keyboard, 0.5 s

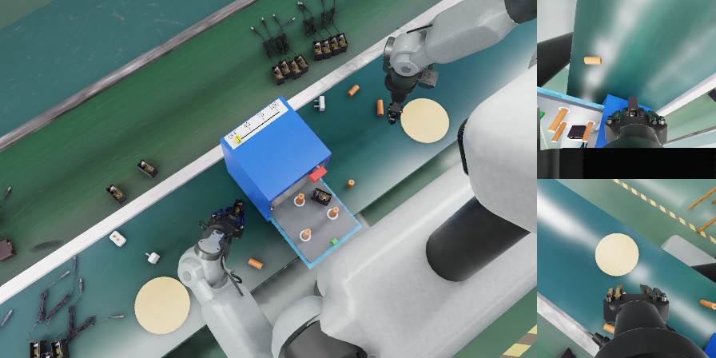R 389 1184 550, 16 99 -6, -32 0 -95, 48. L -70 1163 257, 22 79 58, -93 -2 38, 26. Camera 1242, 1 96 28, 100 -1 0

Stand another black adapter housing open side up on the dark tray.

R> d26 f12 w30 k1 q1 l2 L> d38 r12 s36 k1 e6 x11
